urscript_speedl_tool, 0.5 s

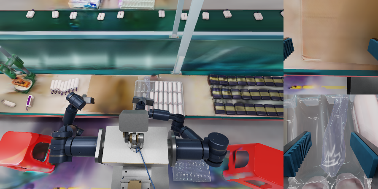R 4 1191 597, 10 79 60, 98 0 -17, 47. L -469 1148 538, -1 95 31, 100 2 -2, 92. Camera 1243, -2 88 47, 100 2 0

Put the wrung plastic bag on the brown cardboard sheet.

speedl(in_tool([-0.008, 0.001, 0.007, -0.01, 0.00, -0.01]), a=5) # right
rq_move(212) # right
speedl(in_tool([0.000, 0.000, 0.000, 0.00, 0.00, 0.00]), a=5) # left
rq_move(1) # left
